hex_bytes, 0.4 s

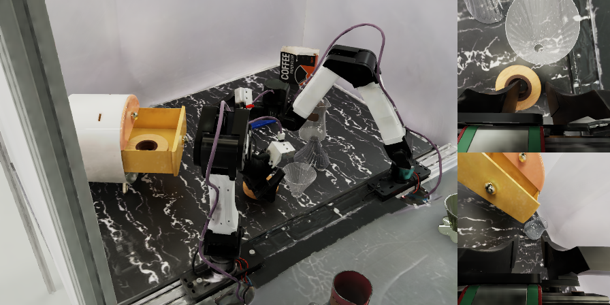R -48 798 1200, -99 -5 -12, -6 -63 78, 50. L 112 903 986, 67 69 27, 36 1 -93, 55. Camera 938, 0 62 79, 100 0 0

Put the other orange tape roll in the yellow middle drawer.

80080080080080080070B7CE812831800800800605
